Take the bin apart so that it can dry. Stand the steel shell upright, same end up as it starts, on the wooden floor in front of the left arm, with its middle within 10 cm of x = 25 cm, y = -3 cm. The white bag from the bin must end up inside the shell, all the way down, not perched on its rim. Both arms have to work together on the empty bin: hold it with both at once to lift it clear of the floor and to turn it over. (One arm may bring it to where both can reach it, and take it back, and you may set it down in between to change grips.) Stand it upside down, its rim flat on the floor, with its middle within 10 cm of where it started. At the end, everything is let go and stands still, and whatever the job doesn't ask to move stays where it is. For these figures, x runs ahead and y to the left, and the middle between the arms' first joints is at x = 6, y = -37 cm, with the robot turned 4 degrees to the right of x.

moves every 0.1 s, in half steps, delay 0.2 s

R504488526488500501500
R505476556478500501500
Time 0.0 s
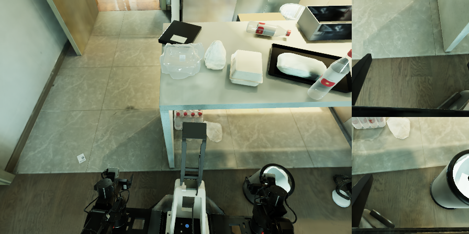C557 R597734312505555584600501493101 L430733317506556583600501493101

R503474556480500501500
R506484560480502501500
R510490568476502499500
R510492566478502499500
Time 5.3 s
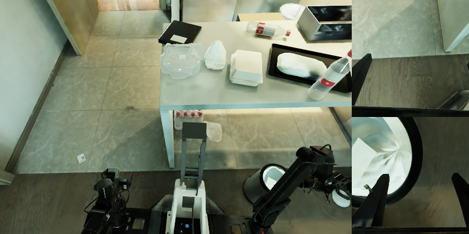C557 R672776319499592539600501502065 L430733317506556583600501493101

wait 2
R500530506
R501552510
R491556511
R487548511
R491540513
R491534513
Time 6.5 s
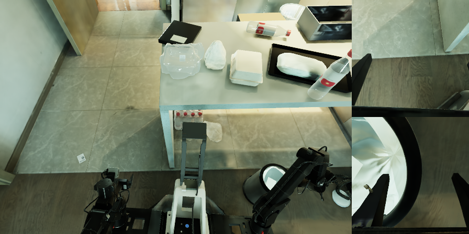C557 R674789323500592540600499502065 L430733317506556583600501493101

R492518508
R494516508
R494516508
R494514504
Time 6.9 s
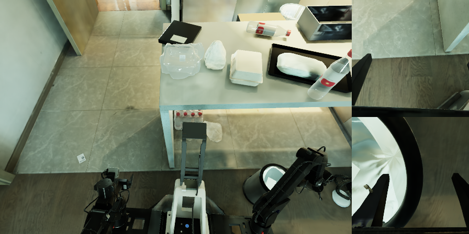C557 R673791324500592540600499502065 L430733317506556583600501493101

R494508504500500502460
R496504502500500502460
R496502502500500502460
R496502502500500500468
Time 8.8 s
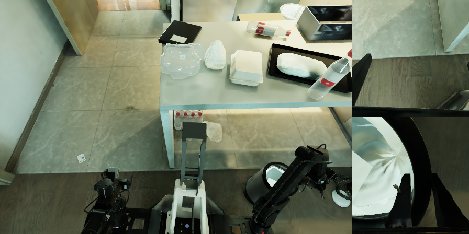C557 R672784324499592539600501500018 L430733317506556583600501493101

R504436494504510498490
R503440490504514500490
R501430486502520500490
R503412484504524498490
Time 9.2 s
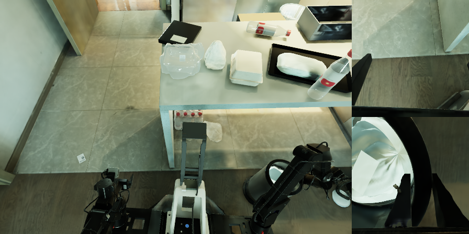C557 R672772322503592538600500492018 L430733317506556583600501493101

R504436492504514498490
R501438490504514498490
R499430486502520500490
R499412484504526498490
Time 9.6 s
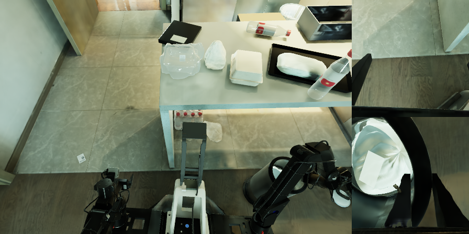C557 R672761319507592538598501480018 L430733317506556583600501493101

R504438492504516496490
R499440490504514498490
R497430486504520500490
R497412484504524496490
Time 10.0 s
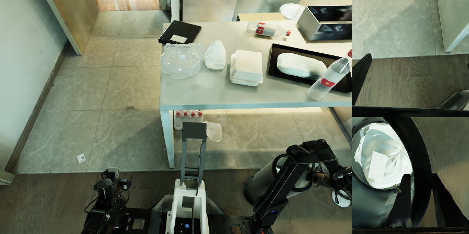C557 R672750316512593536594501467018 L430733317506556583600501493101

R500436492504516496490
R498438492504516496490
R495428488502520498490
R493412486502524498490
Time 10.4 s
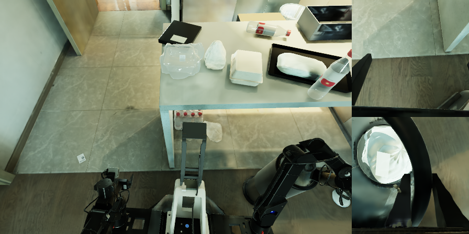C557 R671739313516592534590501456018 L430733317506556583600501493101

R500436492504514496490
R494440492504514494490
R485430491502518496490
R483414491502522496490
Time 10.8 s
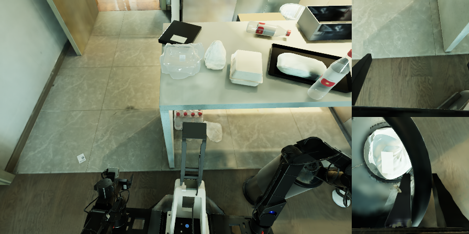C557 R670728311520593532583501444018 L430733317506556583600501493101

R492440496504512496490
R472458502504508496490
R446462505502506498490
R434458508502508498490
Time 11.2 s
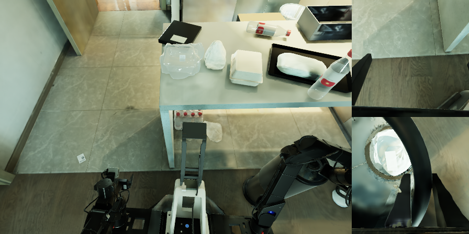C557 R667717309524592529577500436018 L430733317506556583600501493101

R433472516504498498490
R431484522504488496490
R429492524504486498490
R451494517504492500490
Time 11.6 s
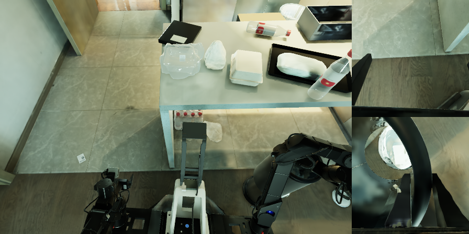C557 R656712311524592529578499437018 L430733317506556583600501493101

R463494520504488500490
R467496524504482498490
R463496526504482500490
R471496522504486500490
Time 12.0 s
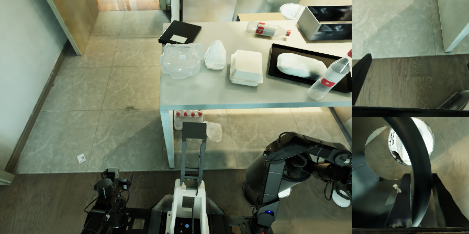C557 R647712313522592532583500444018 L430733317506556583600501493101

R477498519504488500490
R481498519504488500490
R481496519504488500490
R483496517504490502490
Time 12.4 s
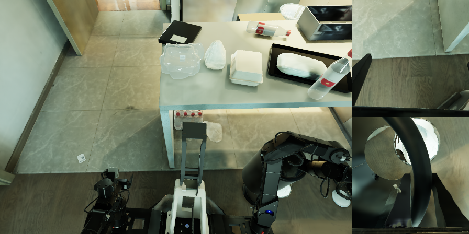C557 R642712317518592534589499455018 L430733317506556583600501493101

R485496517504490500490
R485496517504490500490
R485496517504492500490
R489496513
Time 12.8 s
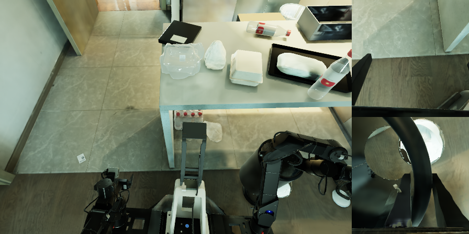C557 R640712319515592536592500461018 L430733317506556583600501493101

R494494508
R496494506
R496494506
R496496506
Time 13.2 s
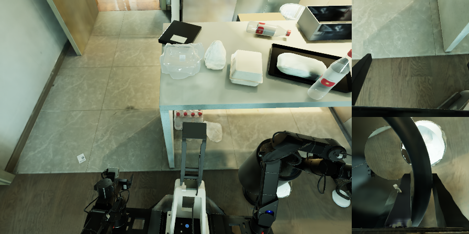C557 R638712320514592536594500465018 L430733317506556583600501493101

R496496504
R498496502
hold
hold
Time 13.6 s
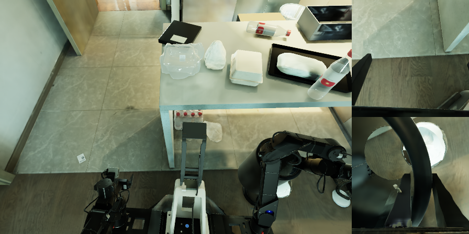C557 R638712321513592537594501465018 L430733317506556583600501493101

hold
R483500515500484500490
R468502532500468500490
R456502541500460500490
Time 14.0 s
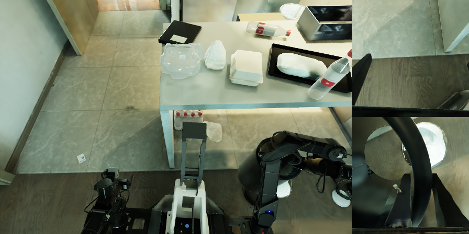C557 R637711321513592538594500467018 L430733317506556583600501493101

R454502543500460500490
R454502539498462502490 L502488526488500501500
R454504537498462502490 L503476552476500501500
R467504524500474500490 L503476550480500501500
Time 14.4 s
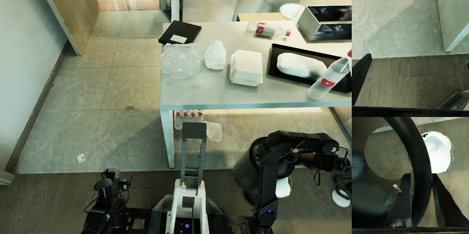C557 R631711327505592540599500488018 L430733317506556583600501493101

R467506524500474500490 L503486554480500501500
R462510528500470500490 L504492564476500501500
R461510524498474502490 L502494560478500501500
R455514523500474502490 L507502560480500501500
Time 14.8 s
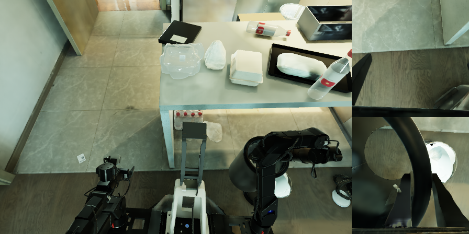C557 R623712334496592540599499511018 L431730327506569572600500492101

R451520527500470502490 L514510563478500499500
R455516523500472502490 L531510554482510495500
R449524521500472502490 L531514544484504499463
R445538525500472500490 L546518541482506497463
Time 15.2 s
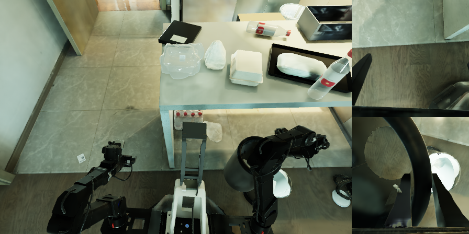C557 R617715338490592538597500526018 L432730338505577563600499492101

R457526517502476500490 L542514528488508495477
R455528513502480504490 L547516509492510498495
R455540515500484502490 L560518500492510500500
R457532515502482502490 L562518498492514498500
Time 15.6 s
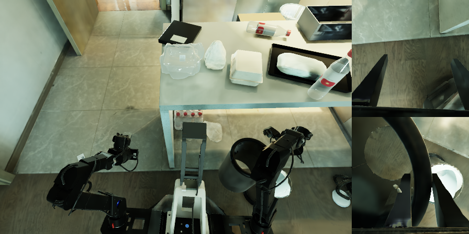C557 R608720342484592535591500542018 L439733346507584554600498491065

R452534509502486504490 L560518493494518500500
R455540511502492502490 L563518486496516504500
R451540511504488502490 L569520484496518502500
R444546507502490504490 L573520480496520502500
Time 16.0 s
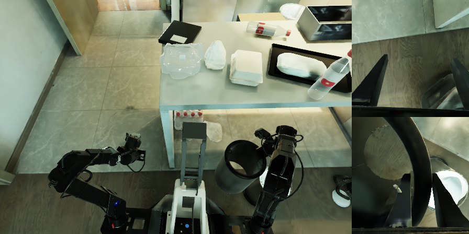C557 R601728345483593534588499547018 L449737345509586551599499484065

R444550507502494504490 L571520480496518504500
R440554509502494504490 L577522477496520506500
R440558506 L577524481496518506500
R440558506 L577524481496518504500
